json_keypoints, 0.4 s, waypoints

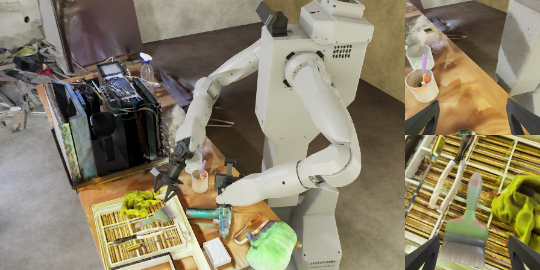R 593 269 144, 51 34 -79, 56 -83 0, 69. L 307 277 226, -24 -91 -34, -97 25 0, 68. Camera 545 1588 1340, -8 -82 -56, -100 9 0
{"right": {"points": [531.5, 227.9, 238.9, 567.6, 305.9, 144.1, 617.6, 232.6, 144.3]}, "left": {"points": [335.5, 386.0, 266.6, 264.5, 287.8, 225.9, 349.8, 265.7, 225.6]}}

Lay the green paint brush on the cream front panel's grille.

{"right": {"points": [531.0, 228.3, 241.6, 567.6, 307.3, 147.6, 618.7, 233.2, 148.3]}, "left": {"points": [335.4, 385.9, 266.7, 263.9, 287.8, 225.9, 350.3, 265.6, 225.5]}}
